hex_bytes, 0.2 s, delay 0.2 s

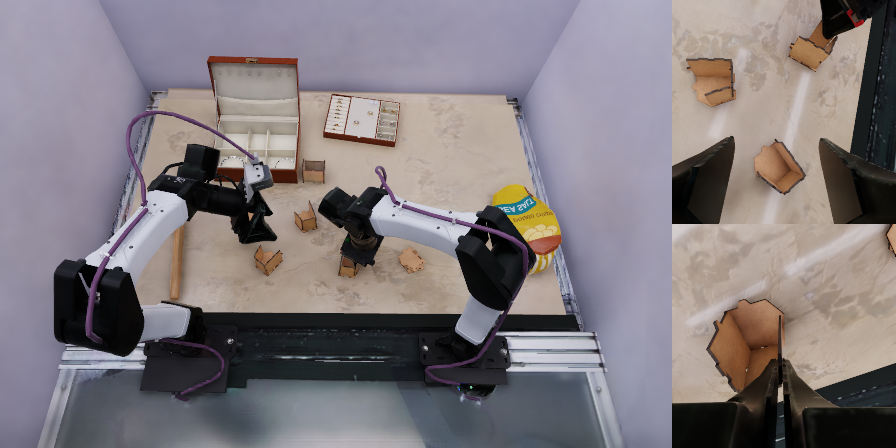R 69 902 378, 12 97 20, 89 -1 -46, 3. L -129 809 429, 85 52 10, 26 -23 -94, 69. Camera 960, 2 88 47, 100 -2 0

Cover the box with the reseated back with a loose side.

80F8167B97E27F57F3D6A80080080080080080034D
